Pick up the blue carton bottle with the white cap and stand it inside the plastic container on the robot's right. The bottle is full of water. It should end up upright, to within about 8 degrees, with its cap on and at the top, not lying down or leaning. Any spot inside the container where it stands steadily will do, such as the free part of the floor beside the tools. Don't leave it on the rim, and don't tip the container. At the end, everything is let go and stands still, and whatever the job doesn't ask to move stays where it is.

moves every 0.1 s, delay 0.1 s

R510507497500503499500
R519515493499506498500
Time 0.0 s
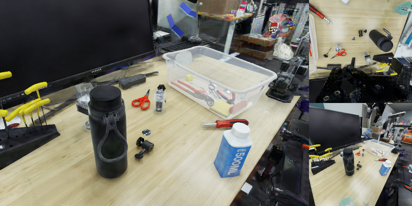C532 R515512363475597499436483425088e643430323

R538529487499514495500
R554538481498522493500
R566544478499529492500
R573546478500534491500
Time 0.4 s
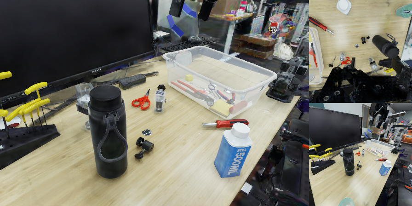C532 R522522359482598498426485435088e645431322

R574548480500536490500
R572550482500536490500
R567554484500534491500
R562557484499531493500
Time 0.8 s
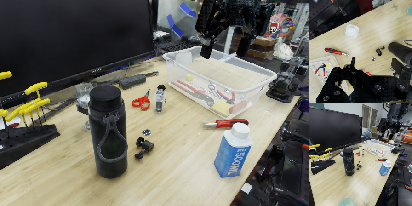C532 R541538352494600500407495464088e652432315

R549555488500523496500
R539553491500515499500
R525540496501509501500
R515531498501505502500
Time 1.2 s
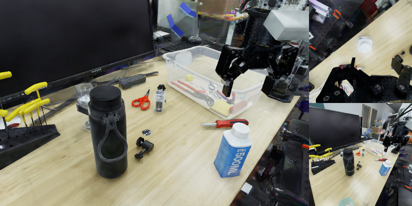C532 R556557347501600500401501484088e654433312

R507517499500504502500
R502508498500503502500
R499503498499503501500
R498501498
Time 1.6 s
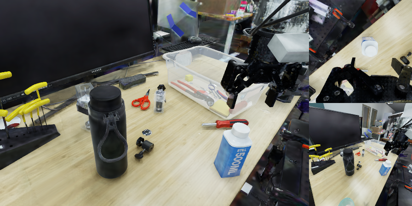C532 R558561348501600500401501485088e653433312

R498501497
R498501497
R499501498
hold
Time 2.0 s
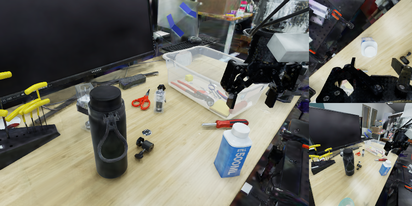C532 R558561347500600500401500486088e653433312

hold
hold
hold
hold
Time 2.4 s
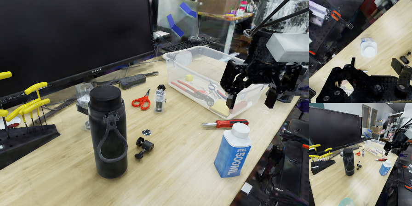C532 R558561347500600500401500487088e653433312

hold
R501512500501499500500
R501524500501498500500
R501535500500497500500
R502542500499496499500
R501544500499496499500
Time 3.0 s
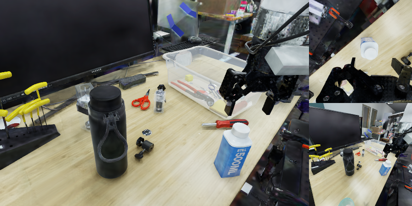C532 R558567347499600501401499486088e649432314

R500545500499496499500
R499542500499496499500
R499539501499496498500
R499531501500496498500
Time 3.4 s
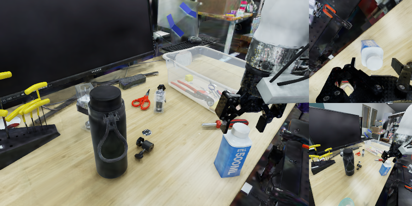C532 R558580347498600500401498486088e636431321

R499524502500497498500
R498515501501497499500
R497509501
R496503501
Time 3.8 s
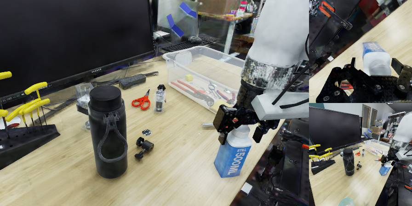C532 R559588347499600499401499485088e627431327

R496500501
R496499502
R496499502
R496499502
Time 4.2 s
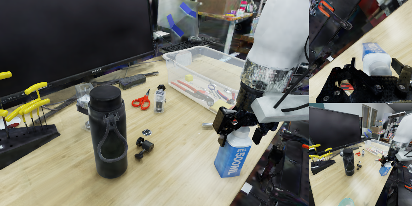C532 R559588347499600499401499484088e626431328

R497499502
R498500501
hold
hold
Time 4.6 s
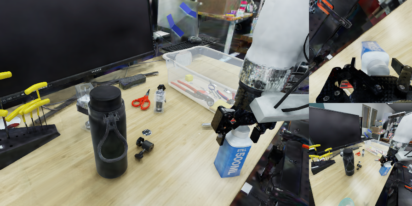C532 R558588347499600501402499483088e625431328

hold
hold
hold
hold
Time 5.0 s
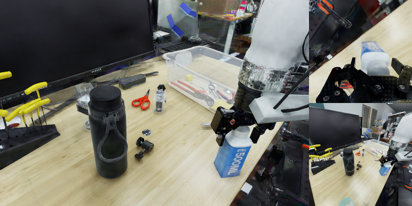C532 R558588347499600500402499482088e625432328

hold
R501499500500501500460
R501498500500501500460
R500499500500500500460
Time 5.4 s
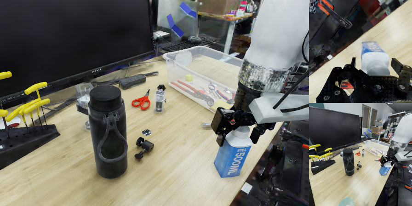C532 R558588347500600500402500482079e625432328

R500499501500500500460
R500499501500500500460
R500499501500500500460
R500488501500500500460
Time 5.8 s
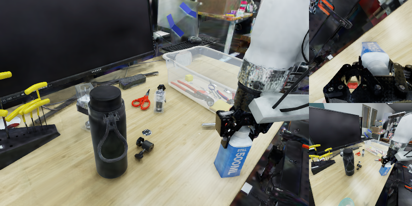C532 R558588347500600500402500483059e625431328

R500477501
R500456502
R498436503
R496414507501499504490
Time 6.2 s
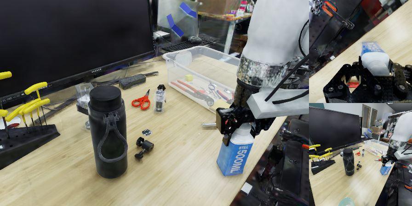C532 R559585348504600499401503484059e629431326

R496400509502498505490
R495396518501496506490
R493398526500494506490
R487414542499491506490
